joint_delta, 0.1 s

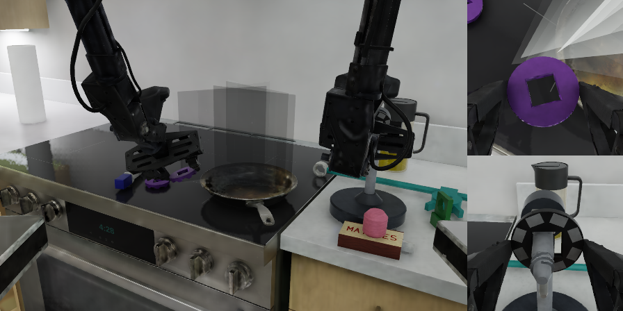R joints 29 43 39 55 -86 -6, 440 -251 195, 89 -45 0, -45 -89 1, 58. L joints -21 43 22 -2 -30 -21, 506 113 85, 75 -26 -60, -7 -94 32, 58. Camera -290 7 397, 94 0 -33, 0 -100 0

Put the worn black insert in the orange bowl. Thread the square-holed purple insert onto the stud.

R533493522525484515487 L488448534696473305486
